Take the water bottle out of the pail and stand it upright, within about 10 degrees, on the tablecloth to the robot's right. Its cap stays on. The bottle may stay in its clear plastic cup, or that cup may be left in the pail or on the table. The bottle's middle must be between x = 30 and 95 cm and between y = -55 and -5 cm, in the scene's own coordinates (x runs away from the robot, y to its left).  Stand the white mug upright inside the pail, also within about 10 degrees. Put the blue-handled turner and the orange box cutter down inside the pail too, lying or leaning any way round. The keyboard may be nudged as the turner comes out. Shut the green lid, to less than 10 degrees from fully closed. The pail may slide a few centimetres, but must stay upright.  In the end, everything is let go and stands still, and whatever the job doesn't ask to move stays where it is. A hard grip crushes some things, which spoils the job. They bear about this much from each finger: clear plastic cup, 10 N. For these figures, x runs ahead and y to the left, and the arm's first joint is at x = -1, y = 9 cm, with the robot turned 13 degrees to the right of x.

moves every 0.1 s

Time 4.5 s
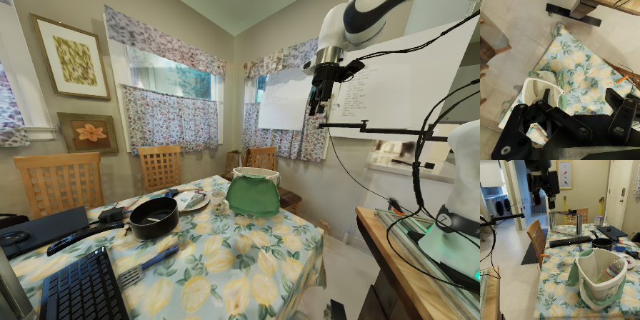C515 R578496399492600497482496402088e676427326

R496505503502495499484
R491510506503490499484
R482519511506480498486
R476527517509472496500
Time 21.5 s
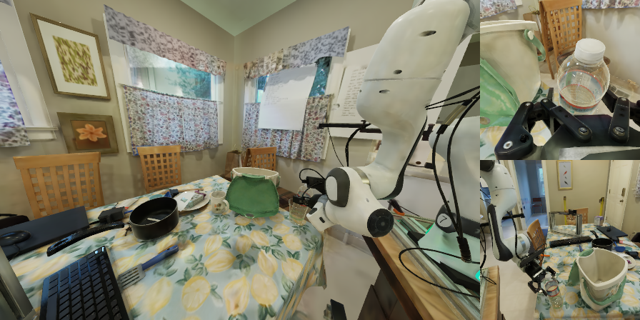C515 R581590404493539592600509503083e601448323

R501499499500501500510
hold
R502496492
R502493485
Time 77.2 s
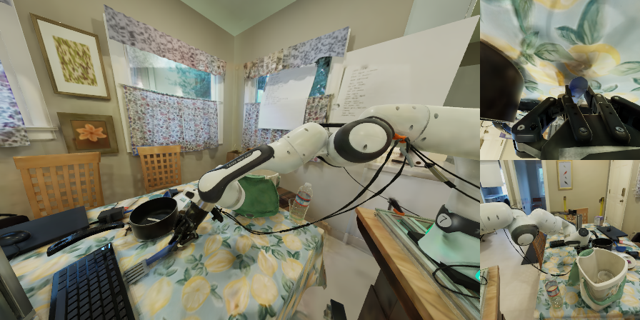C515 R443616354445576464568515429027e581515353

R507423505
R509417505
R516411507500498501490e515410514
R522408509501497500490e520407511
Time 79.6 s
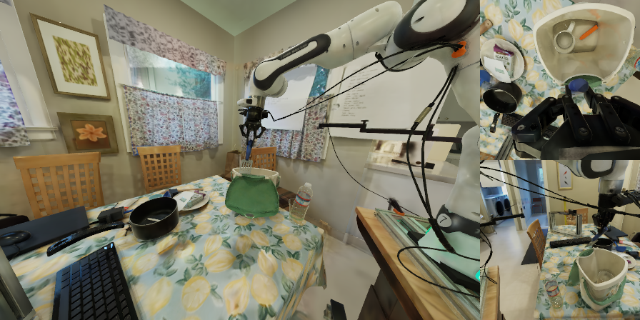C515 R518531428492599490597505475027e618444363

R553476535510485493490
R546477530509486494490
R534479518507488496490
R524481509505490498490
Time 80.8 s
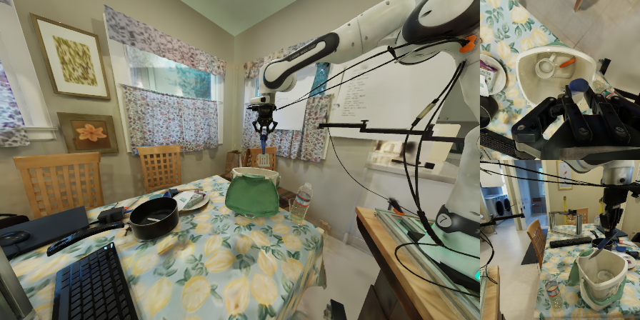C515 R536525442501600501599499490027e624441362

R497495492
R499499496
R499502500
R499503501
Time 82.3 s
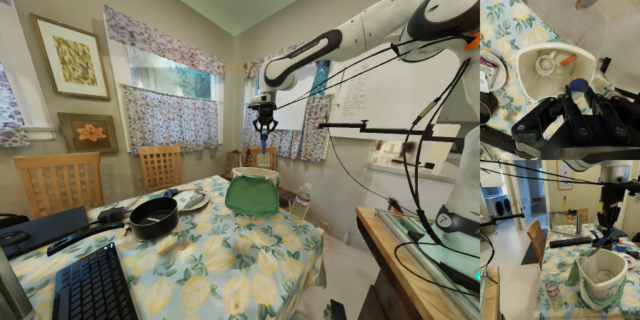C515 R536524440500600500600500491027e625440361

R498499502
R498499502
R499499501
hold
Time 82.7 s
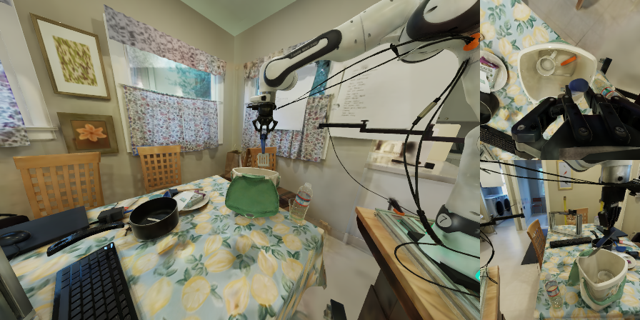C515 R535524440500600500600500491027e624440361

hold
hold
R500513498498500500490
R500525497495500500490
R500550496494500500490
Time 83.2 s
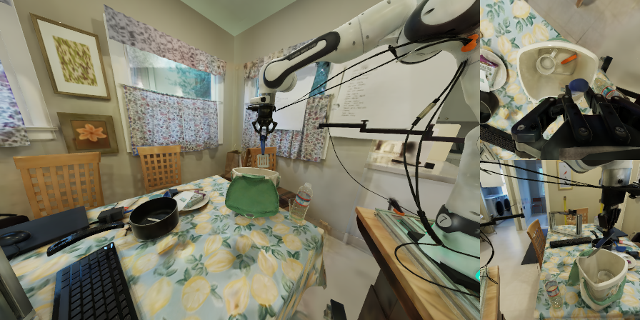C515 R535527440500600498600500491027e623441362

R501569497495500500490
R502583498497500500490
R504588497
R505587496
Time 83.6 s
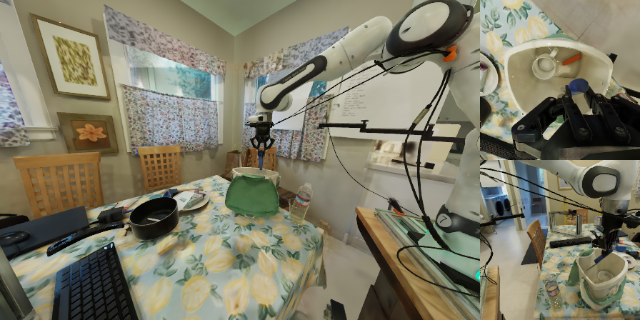C515 R534551440500600494600500491027e619447368

R505584495
R505574496
R505565496
R505553497
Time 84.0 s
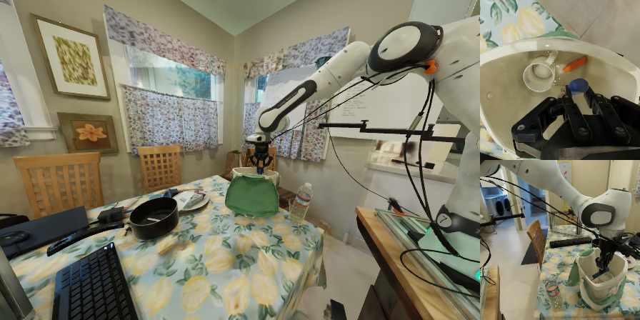C515 R534575440500600494600500490027e614454373

R505544497
R504533497
R504526497
R504518496
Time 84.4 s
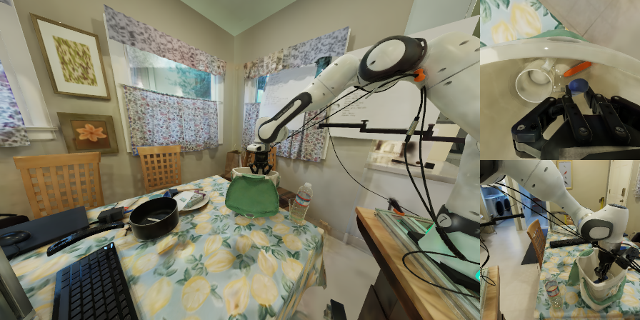C515 R534586440499600493600500490027e612459375

R504512497
R504506497
R503502497
R503500497
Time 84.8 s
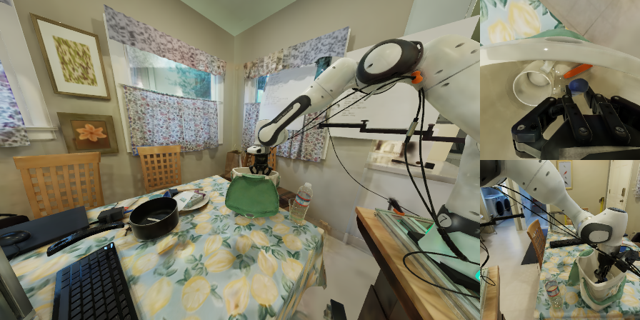C515 R534588440499600493600500490027e611460376

R503499497
R503499497
R503499497
R503499497
R504499497
R504499497
R505498498
R504497499
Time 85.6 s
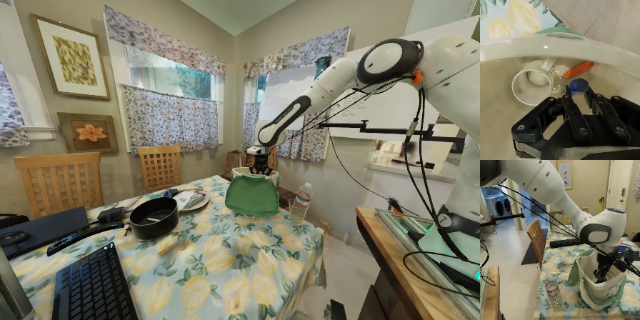C515 R535589439499600494600500491027e611460376

R503496500
R502496500
R501497499
R501499499
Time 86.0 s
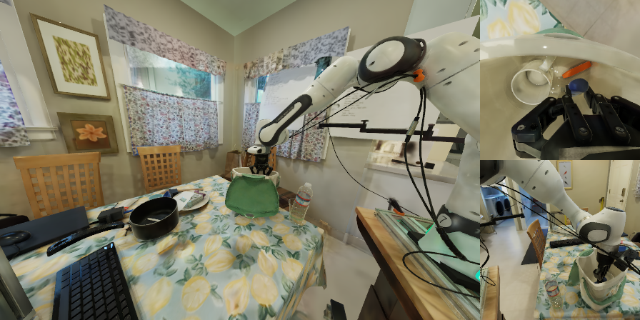C515 R535588439500600494600500492027e611459375

hold
hold
hold
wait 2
R499501501500501500539
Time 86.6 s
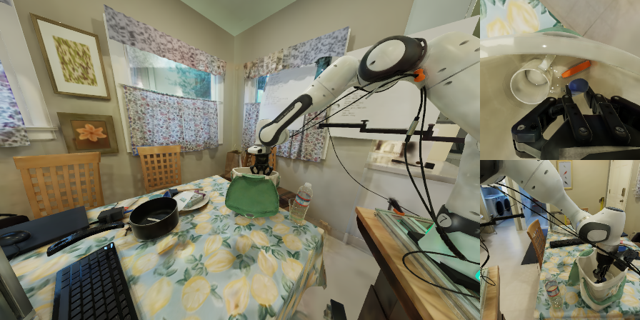C515 R536588439500600494600500492027e612459375

R499501501500501500539
R499501501500501500539
R499501501500501500530
R499494501500501500521
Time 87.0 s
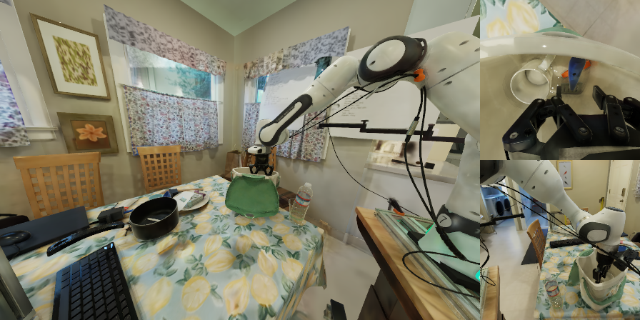C515 R536588439500600494600500491055e612459375

R499488501500500500511
R500472501
R501458500501499499500
R507442494505498495500
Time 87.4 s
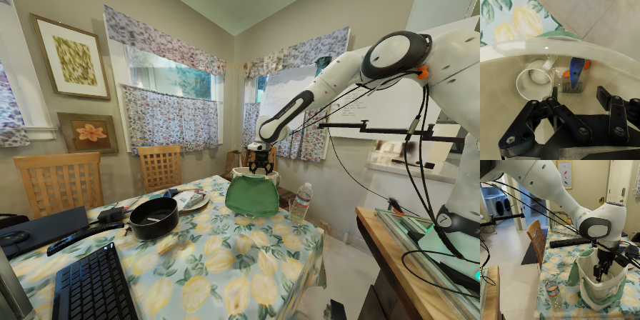C515 R535582440499600496600500491066e613455373

R512431489509497493500
R518427478513495491500
R524428468516493490500
R533439456520490491500
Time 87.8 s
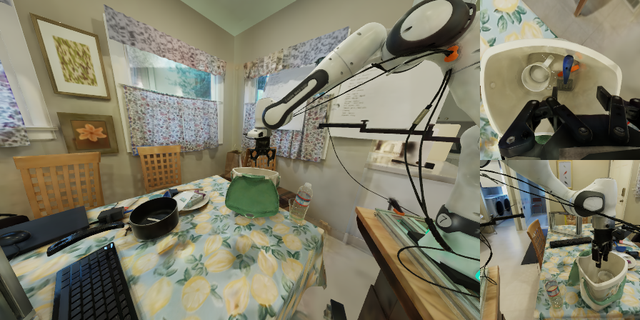C515 R537561438506599512600494497066e618445363

R540450447523487493500
R544468439524484497500
R546480434524481500500
R545493433523479502500
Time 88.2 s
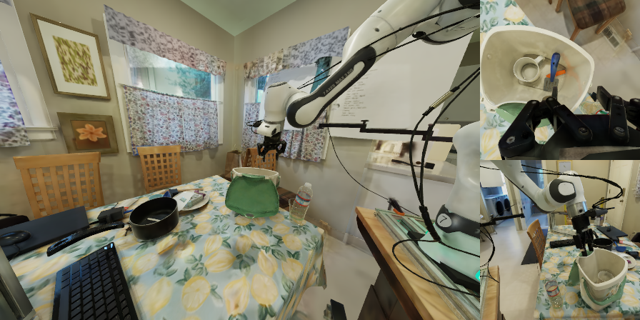C515 R545550423507592539599487511066e630432347

R543501435521478503500
R537508440517477505500
R531512445515477505500
R520518455510477506500
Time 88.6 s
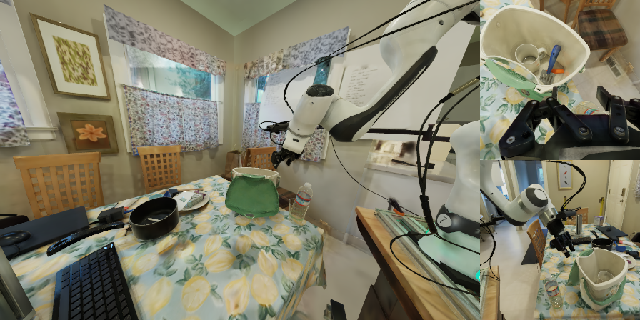C515 R554553407492582557594486532066e643427338

R511522463507477506500
R503527473504478506500
R499530480502480505500
R495534487500481504500
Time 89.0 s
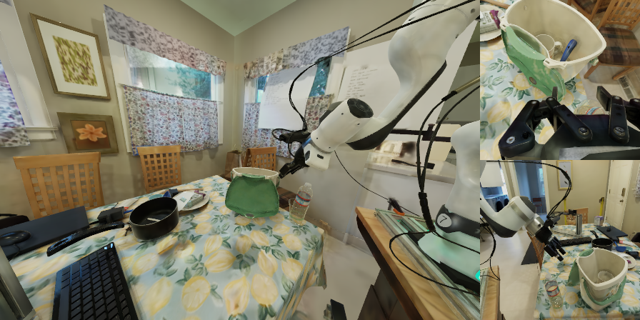C515 R555560398473576559584489553066e645427337

R491538491498482504500
R488542496497484503500
R485544500496485502500
R481544506495488501500
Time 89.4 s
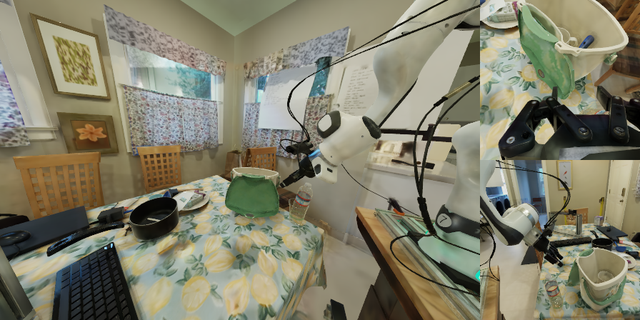C515 R555568396462575554575491566066e639428341

R479545509494490500500
R480537510495494500500
R481530508495496499500
R485520504496498499500
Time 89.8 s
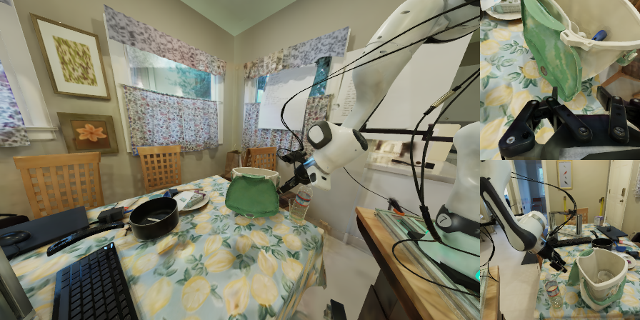C515 R552579399458576549569492572066e629433348

R488512502497499500500
R490507500497499500500
R492504500
R493504500
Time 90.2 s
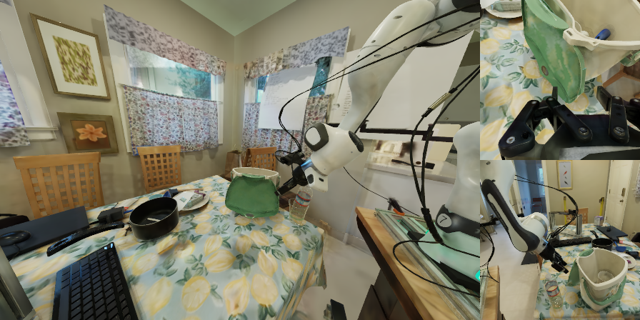C515 R550580399458577548569493572066e627434349

R494504500
R495504500
R496504500
R498503500
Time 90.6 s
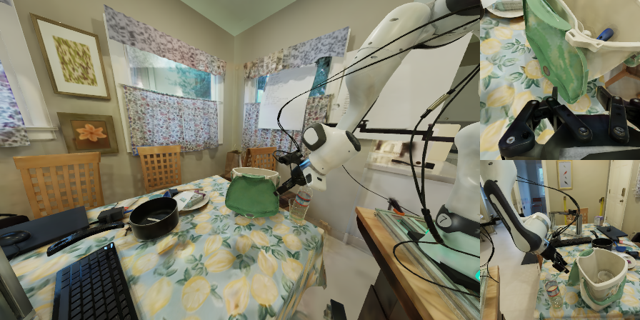C515 R549581399457577547569494573066e626435351

R499502499
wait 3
R500498500
R501498500
R500498500
R501498500
R501498500
R500498500
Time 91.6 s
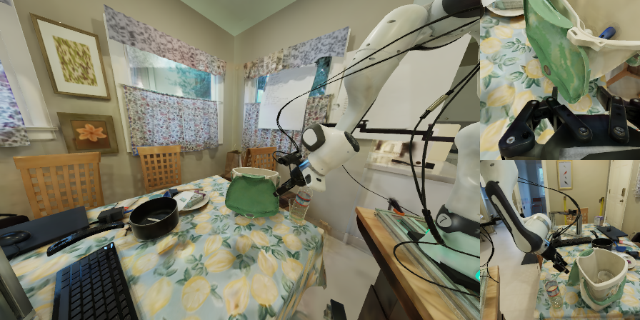C515 R549582399457578546568494573066e626435351

R496506505500500500514
R491515510500500500514
R485525516500500500512
R481536521
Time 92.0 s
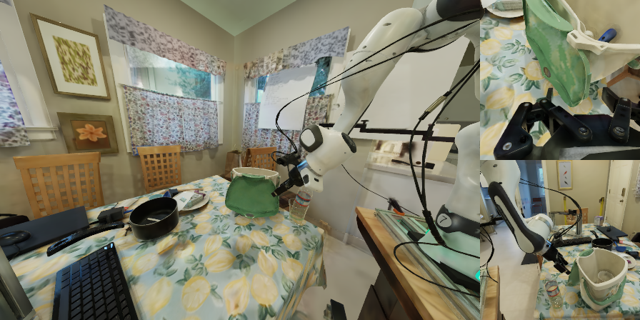C515 R548582400457577546568494573080e625436352

R482538520
R483536518
R485527508503504505500
R486517500505507510500
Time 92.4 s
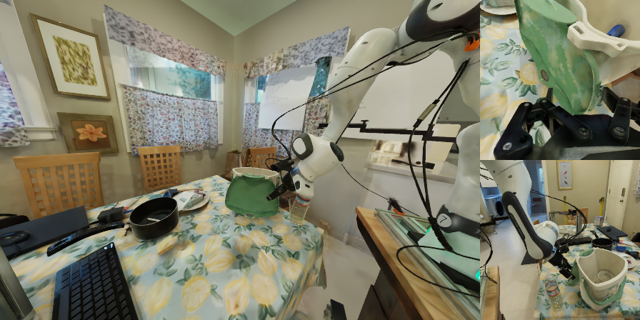C515 R543591406457577548570495571080e617442358

R487508489508511519500
R490503481510515525500
R495499477510516531500
R499496474508515534500
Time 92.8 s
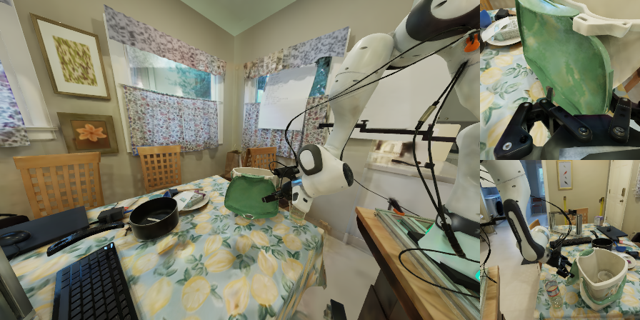C515 R538591402447559561579509561080e614445357

R501493471505513536500
R501490470503511537500
R502485466499510538500
R502481463496509538500
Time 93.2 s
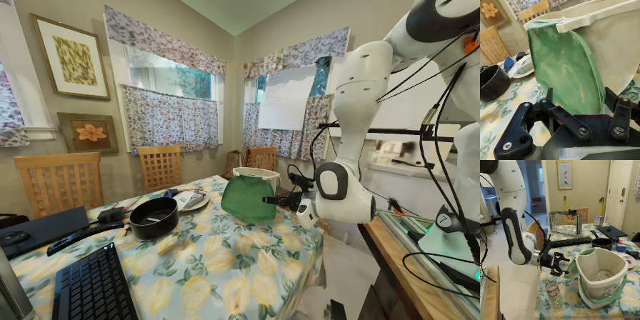C515 R536588394437538568578535552080e609448356

R503472460492511536500
R505463460489513534500
R507452465487518531500
R509443470485521528500
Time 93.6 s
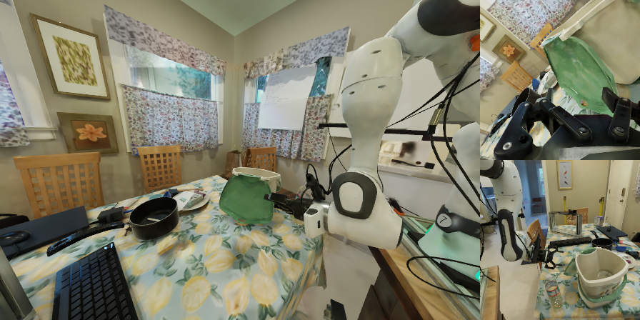C515 R533579379434523572562571533080e607448351

R512434482484525524500
R514427492483527521500
R517427505482530516500
R518429515480531513500
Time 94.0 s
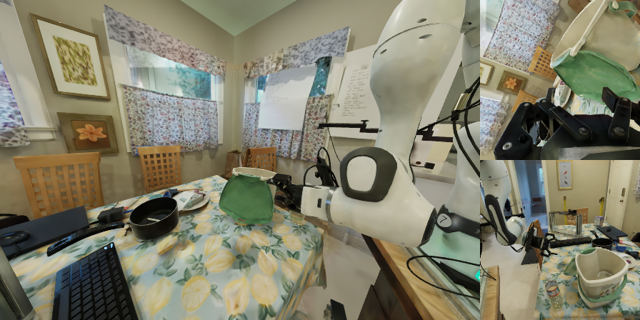C515 R534563374447525581550586507080e616438343

R519433525479533509500
R520438531478533507500
R521445536477532503500
R520452539476531501500
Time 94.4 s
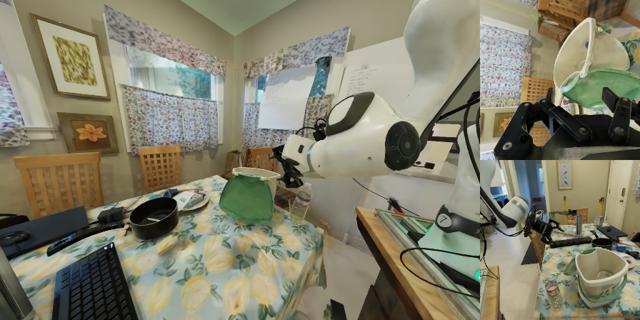C515 R537543382475543587534588467080e635428331

R521460544474530500500
R520467547473529499500
R520477549470527499500
R519485549469526499500
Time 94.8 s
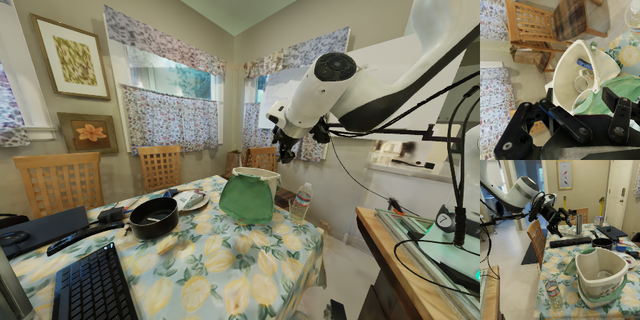C515 R542531397498564576516576437080e643426329

R518494548467524500500
R516501547465522501500
R512510545464520503500
R509517544463519505500
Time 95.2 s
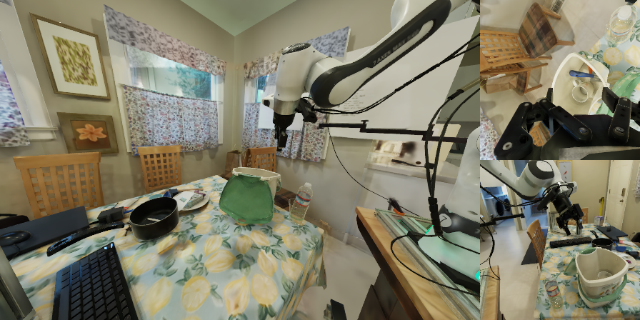C515 R547528410509583556496556417080e643426333

R506526543462518507500
R504531541462517508500
R502537538462516510500
R500541535462515511500
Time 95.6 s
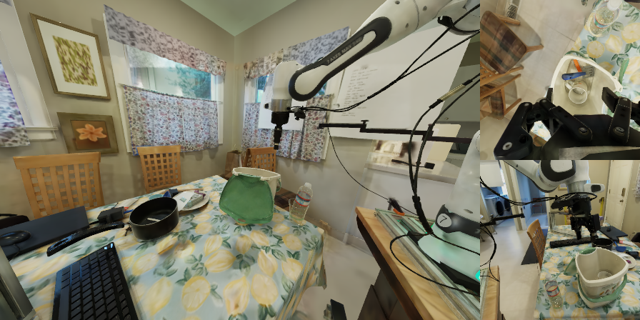C515 R550533425505597524473524407080e639429345

R498544530462513513500
R496546527462512515500
R493546521462511518500
R491546518462510520500
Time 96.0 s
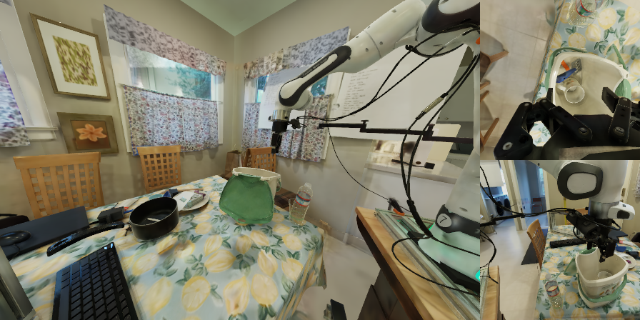C515 R551544436491599492455488411080e635435361

R490545513464509523500e491541561
R488545510465508525500e495545561
R488540506469507524500
R487534502474505522500
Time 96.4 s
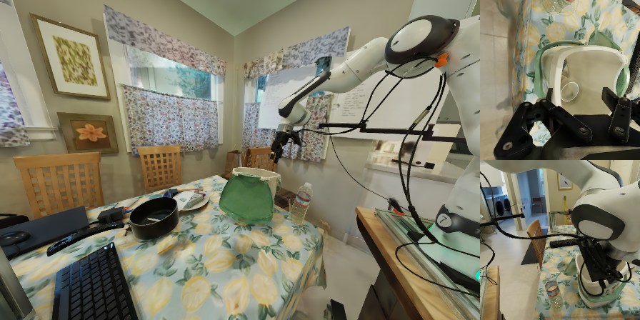C515 R552559442465586463450449429080e635446378

R490514502482501516500
R493495501488499511500
R497476503492497508500
R500464505494496507500
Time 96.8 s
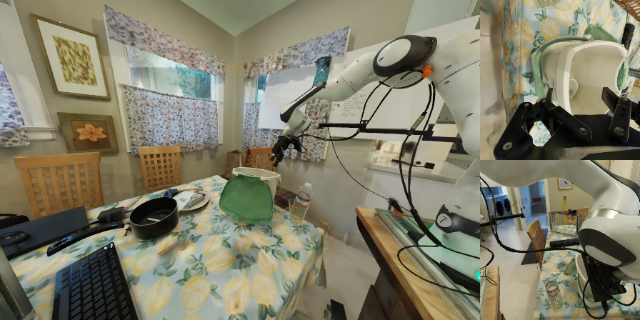C515 R553562446457580457452440436080e636451385

R505454507495496506500
R511448508495497505500
R511452504496497504500
R509458499496497502500
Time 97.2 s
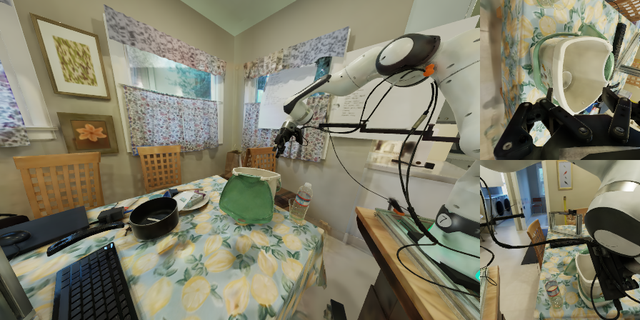C515 R556548453454578457455438436080e639450384

R504473493495497501500
R500486489495497501500
R499495487495497501500
R499499487495497501500
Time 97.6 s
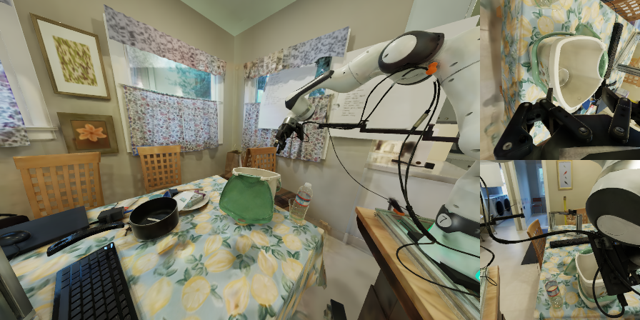C515 R557543454454578457455438436080e640449384

R499499487495497501500
R499499487495497501500
R499499490496498501500
R498499494498498501500
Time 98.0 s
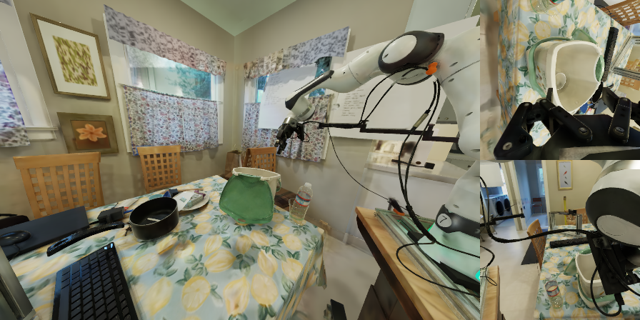C515 R558543451455576454456436437080e640449384

R497500497
R496500499
R496500500
R498500501
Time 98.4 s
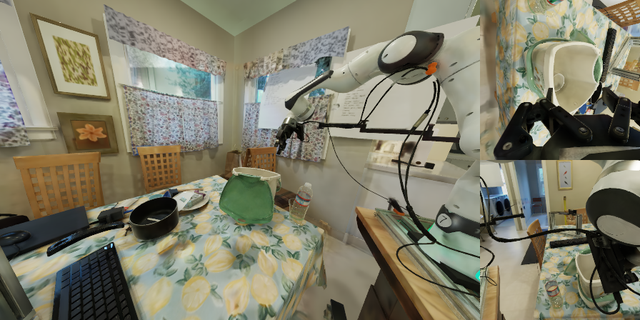C515 R557543450455576453457435437080e640449383

R499500502
R500500502
hold
hold
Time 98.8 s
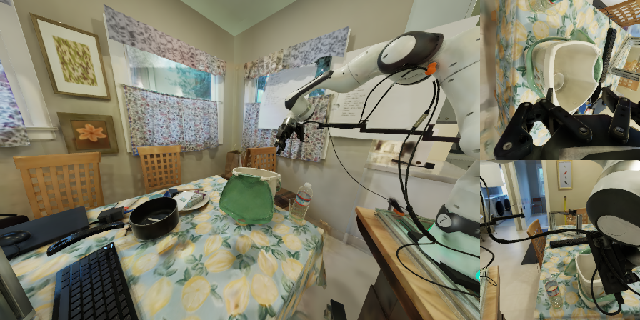C515 R557543450455576453458435437080e639449384

hold
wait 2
R499501494502497495506
R498501488504494490506
R497504476510488481500
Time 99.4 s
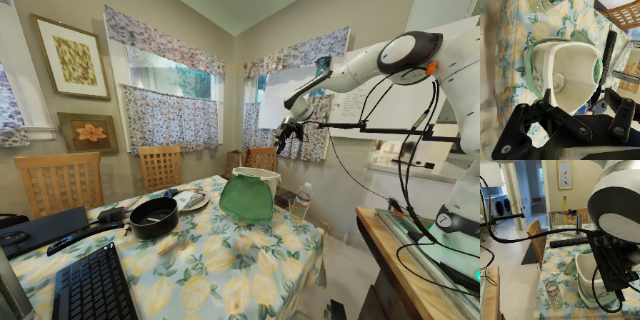C515 R556543449459578452459437434086e638449383

R498505467515483473500
R498503460519480468500
R498500458521479467500
R501499459523478468500
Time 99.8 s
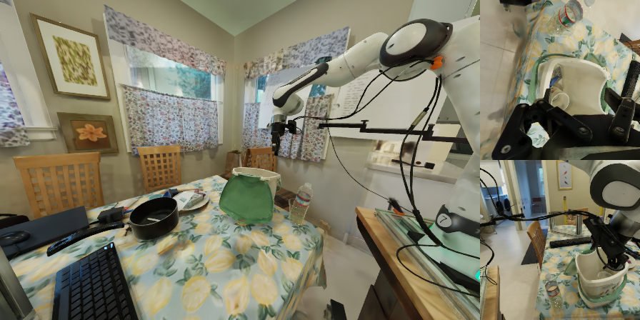C515 R552546437492591460462460417086e630447377

R505500460523478470500
R509502462524477471500
R510503463524477472500
R510504465525475474500
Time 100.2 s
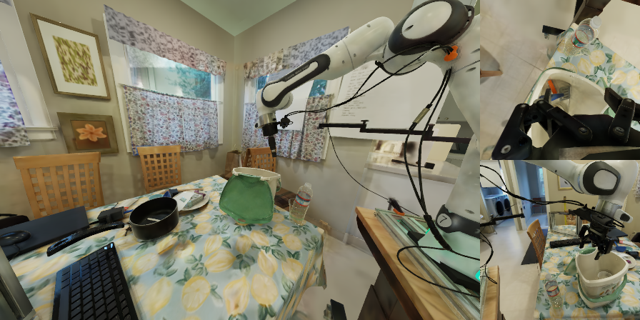C515 R551548425526595483478488403086e622445368

R508503465525474476500
R507504466526473477500
R506503467526472478500
R504504468526471480500
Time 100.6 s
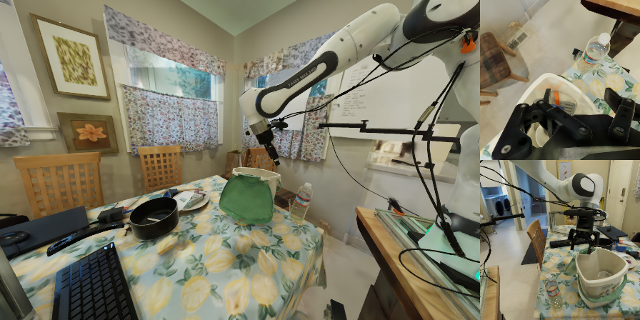C515 R550551415549586514507513401086e615444359

R503504469526470481500
R502506470526469483500
R501507471526468484500
R499510472525467485500
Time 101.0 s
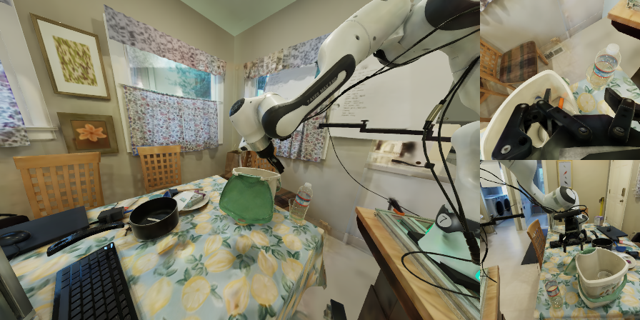C515 R549554406554568549541530414086e610444351

R498512473525467486500
R496515474524466487500
R495518475523465488500
R494522475522463489500
